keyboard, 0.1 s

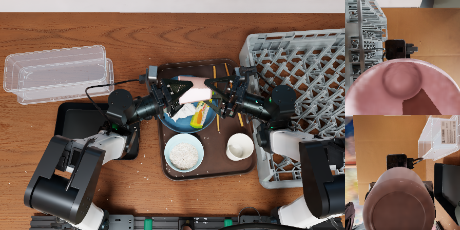R 92 705 319, -94 1 33, 0 100 -2, 91. L 37 699 316, 93 0 38, 0 -100 0, 74. Camera 914, 0 94 34, 100 0 0

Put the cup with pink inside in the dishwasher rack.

L> x41
